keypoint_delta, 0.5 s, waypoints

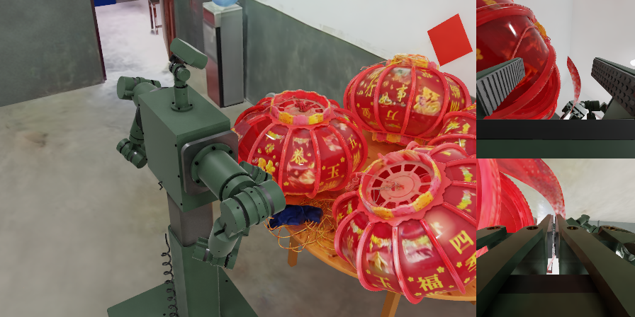R -26 1083 1497, -35 46 81, -89 9 -44, 2. L -118 1053 1725, 79 -55 -27, -61 -65 -45, 83. Base. Head 0 34. Camera 1298, 0 56 83, 100 0 0

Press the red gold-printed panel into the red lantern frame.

R500501500496500499504499503 L499516501498499496503505499 B500500499
